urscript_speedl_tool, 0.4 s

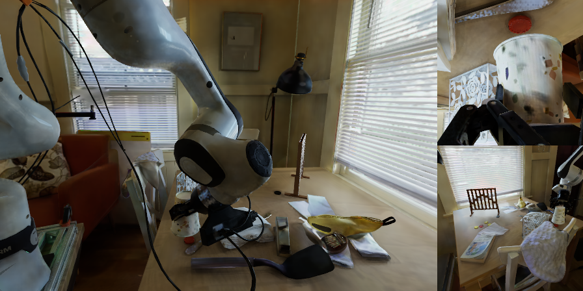R -90 325 568, -47 65 59, -79 -2 -61, 69. Camera 424, 0 21 98, 100 -1 0

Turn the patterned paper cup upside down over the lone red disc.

speedl(in_tool([-0.002, -0.002, 0.001, 0.01, 0.00, -0.01]), a=5)
rq_move(53)
